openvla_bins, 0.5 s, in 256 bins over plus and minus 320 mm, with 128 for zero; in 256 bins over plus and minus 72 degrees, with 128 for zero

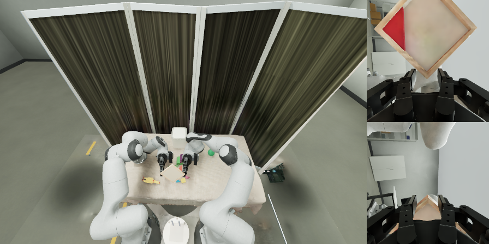R 6 351 962, -18 44 -88, 1 -90 -45, 37. L -152 348 966, 10 43 -90, 0 -90 -43, 38. Camera 1147, 0 -69 -72

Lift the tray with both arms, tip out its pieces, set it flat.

128 133 128 129 128 128 113 128 133 128 130 128 127 114
